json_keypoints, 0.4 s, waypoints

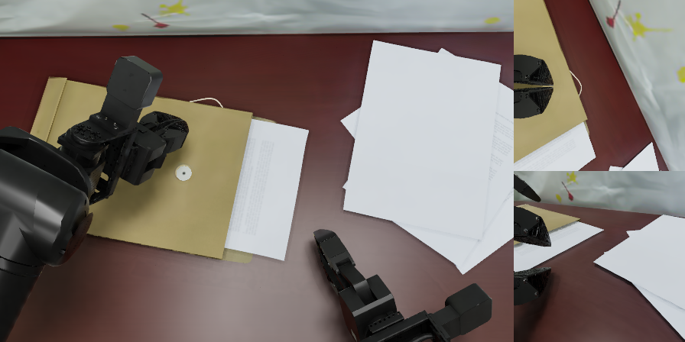R 332 -4 41, 70 43 -57, -49 -30 -82, 27. L 478 221 70, 58 -29 -76, -45 -89 -1, 0. Camera 155 68 890, 31 4 -95, 11 -99 0
{"right": {"points": [247.4, -55.2, 109.8, 343.1, 2.9, 60.7, 320.0, -11.3, 21.7]}, "left": {"points": [407.5, 255.8, 161.0, 473.1, 212.2, 69.9, 482.1, 230.0, 70.1]}}

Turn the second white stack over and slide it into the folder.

{"right": {"points": [267.6, -74.6, 108.0, 380.4, -52.9, 64.0, 351.1, -58.3, 19.2]}, "left": {"points": [437.6, 144.0, 170.9, 498.0, 92.4, 80.3, 509.0, 109.1, 80.4]}}
